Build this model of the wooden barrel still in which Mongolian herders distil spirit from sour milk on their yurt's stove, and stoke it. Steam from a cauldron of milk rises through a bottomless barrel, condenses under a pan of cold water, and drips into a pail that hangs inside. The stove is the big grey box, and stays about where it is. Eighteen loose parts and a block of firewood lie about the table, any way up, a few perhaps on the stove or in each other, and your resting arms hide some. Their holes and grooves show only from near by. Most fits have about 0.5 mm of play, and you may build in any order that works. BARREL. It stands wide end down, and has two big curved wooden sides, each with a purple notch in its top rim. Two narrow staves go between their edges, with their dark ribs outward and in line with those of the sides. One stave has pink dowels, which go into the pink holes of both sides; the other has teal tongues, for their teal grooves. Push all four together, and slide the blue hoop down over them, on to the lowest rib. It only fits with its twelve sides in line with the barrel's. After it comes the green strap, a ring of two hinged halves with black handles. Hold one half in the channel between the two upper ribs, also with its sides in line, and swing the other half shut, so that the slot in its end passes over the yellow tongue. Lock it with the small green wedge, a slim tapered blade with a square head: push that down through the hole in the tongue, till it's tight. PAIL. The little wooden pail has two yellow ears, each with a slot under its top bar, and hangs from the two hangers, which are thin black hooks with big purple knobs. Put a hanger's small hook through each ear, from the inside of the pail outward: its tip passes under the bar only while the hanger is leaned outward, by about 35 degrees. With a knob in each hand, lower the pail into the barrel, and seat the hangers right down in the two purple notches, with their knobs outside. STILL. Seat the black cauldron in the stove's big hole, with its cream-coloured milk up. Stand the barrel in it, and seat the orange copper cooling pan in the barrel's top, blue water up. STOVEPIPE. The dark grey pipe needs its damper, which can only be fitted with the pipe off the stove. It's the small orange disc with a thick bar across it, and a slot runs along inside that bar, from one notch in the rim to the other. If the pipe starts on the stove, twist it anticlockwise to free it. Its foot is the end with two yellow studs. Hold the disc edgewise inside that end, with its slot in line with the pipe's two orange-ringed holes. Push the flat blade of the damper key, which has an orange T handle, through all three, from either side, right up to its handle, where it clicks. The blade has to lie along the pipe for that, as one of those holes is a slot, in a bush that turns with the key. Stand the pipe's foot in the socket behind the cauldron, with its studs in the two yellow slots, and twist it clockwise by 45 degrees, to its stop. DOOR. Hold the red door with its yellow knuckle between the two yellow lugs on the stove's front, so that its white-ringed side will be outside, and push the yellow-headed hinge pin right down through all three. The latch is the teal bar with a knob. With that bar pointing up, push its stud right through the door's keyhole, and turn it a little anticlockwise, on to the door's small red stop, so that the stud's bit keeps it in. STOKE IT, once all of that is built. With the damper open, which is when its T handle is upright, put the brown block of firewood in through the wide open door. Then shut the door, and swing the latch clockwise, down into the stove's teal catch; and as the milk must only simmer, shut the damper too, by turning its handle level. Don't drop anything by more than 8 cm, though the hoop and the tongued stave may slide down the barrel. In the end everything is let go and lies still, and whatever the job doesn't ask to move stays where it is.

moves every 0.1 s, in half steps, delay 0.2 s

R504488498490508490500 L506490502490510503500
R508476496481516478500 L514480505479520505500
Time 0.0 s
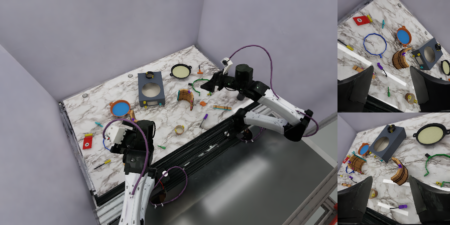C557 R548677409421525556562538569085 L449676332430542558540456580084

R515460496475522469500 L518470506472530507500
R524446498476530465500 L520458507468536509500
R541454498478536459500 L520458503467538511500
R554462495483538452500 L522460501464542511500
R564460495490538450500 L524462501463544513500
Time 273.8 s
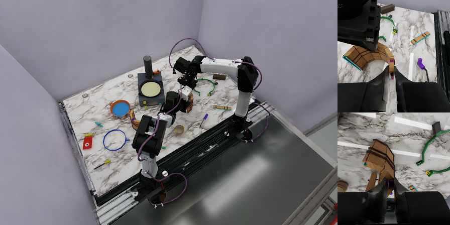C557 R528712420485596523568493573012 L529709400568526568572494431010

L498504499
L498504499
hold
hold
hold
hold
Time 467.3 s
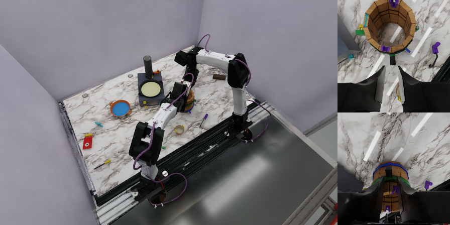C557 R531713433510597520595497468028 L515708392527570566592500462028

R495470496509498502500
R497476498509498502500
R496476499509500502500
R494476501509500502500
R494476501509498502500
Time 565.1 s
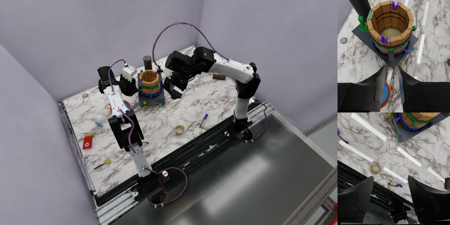C557 R505668386453585524530489595080 L452689409557549566576499435028

R527558423484468468500
R528576429484470468500
R526588437485474474500
R524596441485476476500
R513588450487480488500
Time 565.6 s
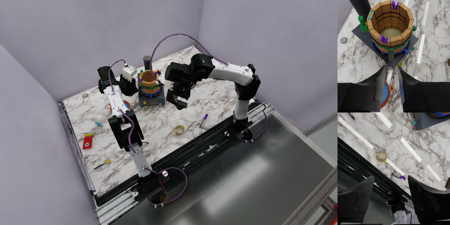C557 R511675374464592512515492599080 L452689409557549566576499435028

R497580458487482498500
R489584464489484502500
R483560472489488504500
R480562473491488506500
R480566473491488506500
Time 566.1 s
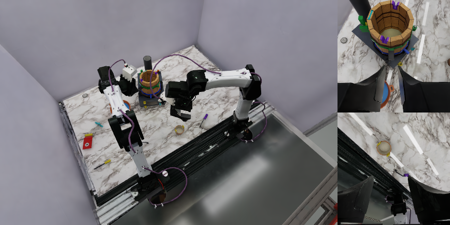C557 R517694368475597507507495600080 L452689409557549566576499436028

R487578473490488503500
R489564474490488503500
R483554475492488504500
R482544477491488506500
R487542478492488504500
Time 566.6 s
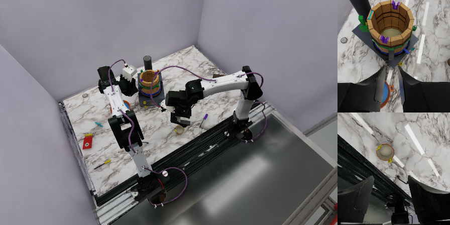C557 R517707367476597505506496600080 L452689409556549566576499436028

R491540478492490501500
R491534478492490501500
R491530478493490500500
R494530478493490500500
R495530479492490497500
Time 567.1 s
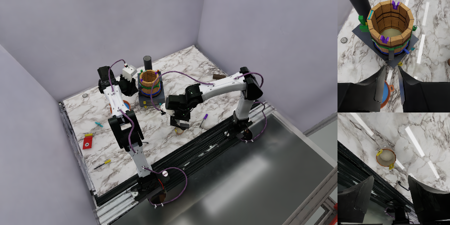C557 R516713366474596505505496600080 L452689409556549566576499436028

R499532482492490497500
R499532482492490497500
R499528482494490495500
R498522483494490495500
R498516483494490495500
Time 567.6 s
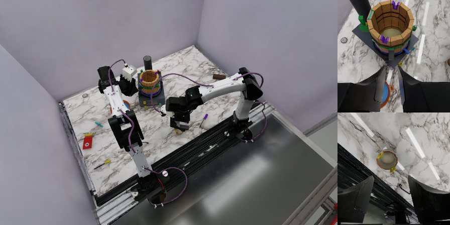C557 R516716366473596504504497600080 L452689409556549566576499436028

R498518483494490495500
R499518484494492495500
R499518484494492495500
R501518486495492494500
R501516488496494495500
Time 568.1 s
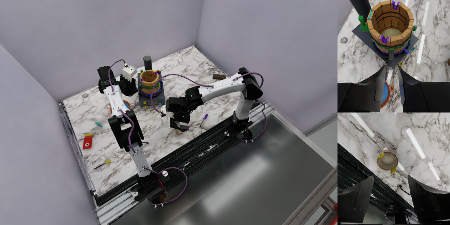C557 R515716365472596503503498600080 L452689409556549566576499436028

R502512494498496496500
R500504497
hold
hold
hold
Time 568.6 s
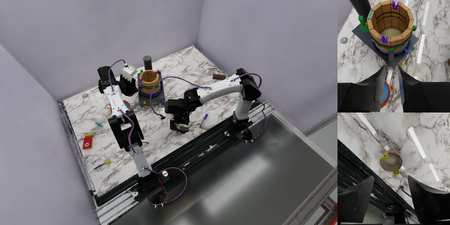C557 R515719363474597500500500600080 L452689409556549566576499436028

R496514502
R492530501
R489544502
R488550503
R488538503
R488524503
R488516503
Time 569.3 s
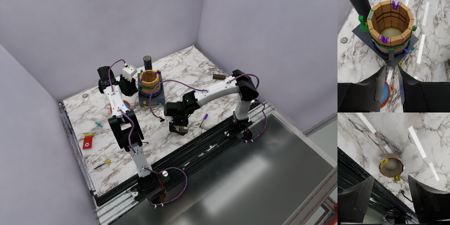C557 R514725363476597500500500600080 L452689409556549566576499436028

R489516504
R492520504
R496522505
R496520505
R495520506
